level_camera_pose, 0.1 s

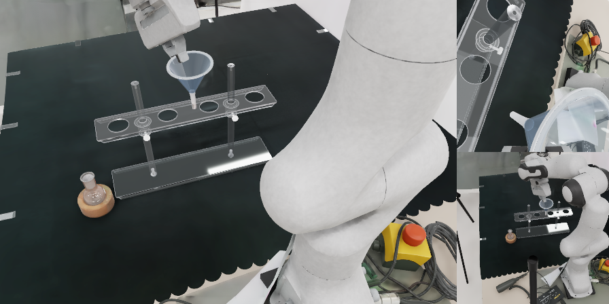R -96 385 650, 37 84 -40, 52 -55 -66, 11. Camera 730, 0 70 71, 100 0 0
R476596412537584460552445434011

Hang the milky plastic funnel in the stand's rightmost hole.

R491596419529584455543446428008
